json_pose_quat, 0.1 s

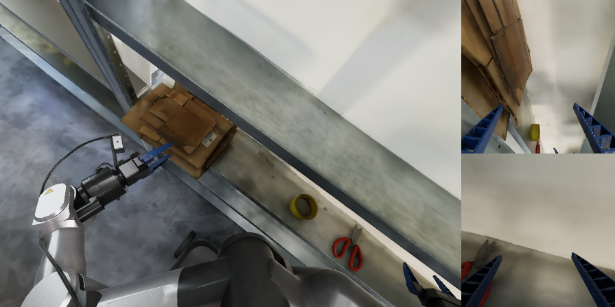R 337 -327 124, 77 19 -60, 26 -97 2, 101. L 134 535 134, 97 -21 -12, 10 -13 99, 101. Camera 8 333 735, 38 8 -92, 59 -79 18
{"right": {"position": [0.337, -0.327, 0.124], "rotation": [0.048, -0.888, -0.121, -0.442], "gripper": 0.101}, "left": {"position": [0.134, 0.535, 0.134], "rotation": [0.492, 0.609, 0.437, 0.443], "gripper": 0.101}}

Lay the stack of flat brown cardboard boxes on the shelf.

{"left": {"position": [0.096, 0.571, 0.113], "rotation": [0.461, 0.583, 0.518, 0.424]}}
